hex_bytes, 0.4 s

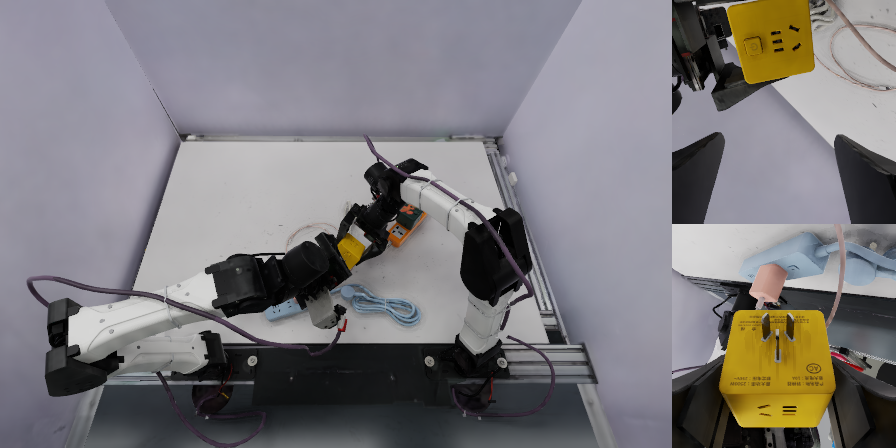R 30 706 349, -55 78 -29, 78 35 -52, 60. L -35 633 308, 46 72 52, -70 66 -28, 85. Camera 853, 0 86 52, 100 0 0

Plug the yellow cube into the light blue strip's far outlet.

7F77E282A84D7F887DCB7800800800800800800104
